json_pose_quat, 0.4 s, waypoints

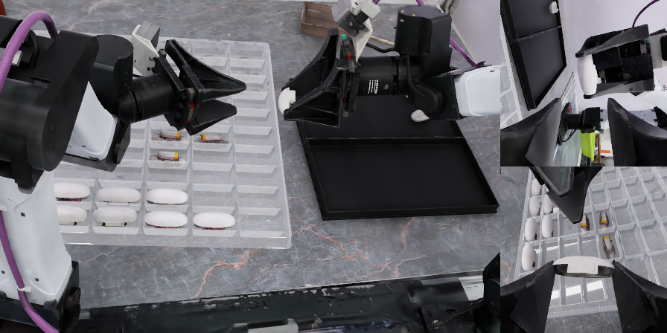R 301 -27 162, 12 98 -19, 98 -15 -15, 58. L 302 63 162, 45 -89 -7, -7 -12 99, 47. Camera -266 190 713, 61 -20 -77, -12 -98 16
{"right": {"position": [0.301, -0.027, 0.162], "rotation": [0.459, -0.615, -0.463, -0.443], "gripper": 0.058}, "left": {"position": [0.302, 0.063, 0.162], "rotation": [0.652, 0.722, 0.129, 0.195], "gripper": 0.047}}

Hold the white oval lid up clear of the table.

{"right": {"position": [0.301, -0.003, 0.179], "rotation": [0.492, -0.533, -0.489, -0.485], "gripper": 0.047}, "left": {"position": [0.313, 0.059, 0.174], "rotation": [0.669, 0.688, 0.193, 0.205], "gripper": 0.048}}
